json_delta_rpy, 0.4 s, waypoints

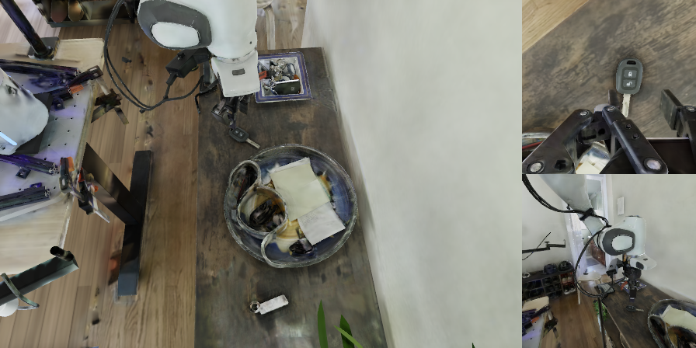R 540 -63 81, -1 0 -100, 58 81 0, 44. Camera 564 -526 700, 3 45 -89, 100 -6 0

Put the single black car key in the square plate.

{"arm": {"position": {"x": -0.6, "y": -2.0, "z": -70.0}, "rotation": {"roll": -0.3, "pitch": -0.6, "yaw": 1.1}}}
